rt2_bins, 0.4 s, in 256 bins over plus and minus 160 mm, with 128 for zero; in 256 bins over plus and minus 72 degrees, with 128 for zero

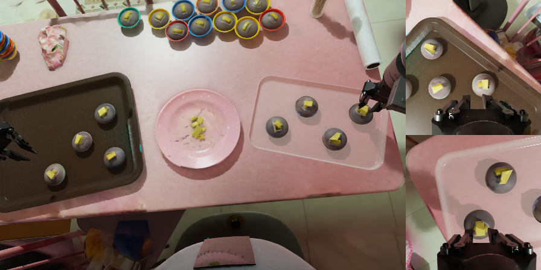R 399 -389 54, 0 0 -100, 46 89 0, 26. L 345 487 138, -16 -16 -97, -70 71 0, 22. Camera 147 -23 876, 26 8 -96, -8 -99 -11

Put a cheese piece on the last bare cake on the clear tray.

0 138 132 171 128 128 128 190 128 128 128 128 128 128 200
